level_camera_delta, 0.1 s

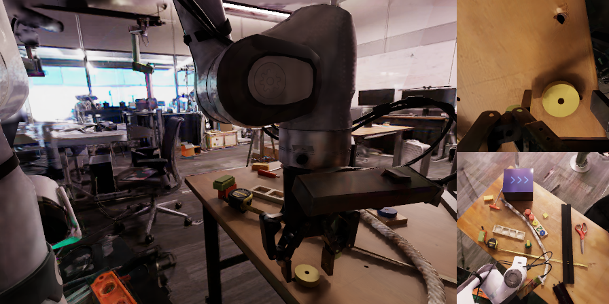R 111 250 293, 0 100 0, -99 0 -17, 57. Camera 265, -1 22 98, 100 3 0

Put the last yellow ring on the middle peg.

R500500501500500500470
